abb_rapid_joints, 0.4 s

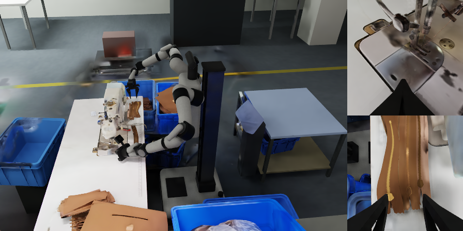R joints -43 85 -54 -89 31 -16 -73, 409 -360 59, -3 59 -81, 99 -9 -10, 42. L joints -28 73 -54 -106 51 -7 -13, 517 203 9, 65 -60 -47, -68 -73 -1, 0. Torso joints 520. Base. Camera 325 1641 1245, -9 -82 -56, -99 11 0
T_ROB_R: MoveAbsJ [-42.8,85.3,-54.2,-89.2,31.2,-15.9,-72.9], vmax, fine, tool0;
T_ROB_R: g_MoveTo 42.0;
T_ROB_L: MoveAbsJ [-27.6,72.7,-54.1,-106.5,51.1,-6.8,-13.4], vmax, fine, tool0;
T_ROB_L: g_MoveTo 0.0;
Set_torso [520.0];
Set_base [0.0,0.0,0.0];

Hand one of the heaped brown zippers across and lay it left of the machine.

T_ROB_R: MoveAbsJ [-40.8,83.0,-54.2,-87.6,29.3,-15.9,-71.9], vmax, fine, tool0;
T_ROB_R: g_MoveTo 42.1;
T_ROB_L: MoveAbsJ [-27.2,73.6,-53.6,-105.2,51.4,-8.4,-15.5], vmax, fine, tool0;
Set_base [-0.3,0.0,0.0];
